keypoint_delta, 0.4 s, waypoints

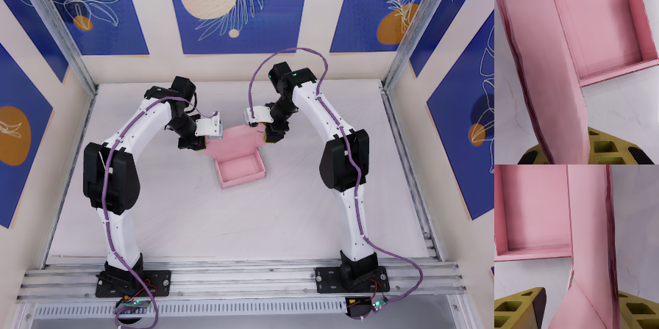R 52 829 608, -40 92 -1, -22 -8 97, 44. L -139 828 562, 36 93 6, 2 6 -100, 2. Camera 955, 0 86 51, 100 0 0

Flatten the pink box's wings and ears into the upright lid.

R490494498500501499498498507 L500500500500499505500500496
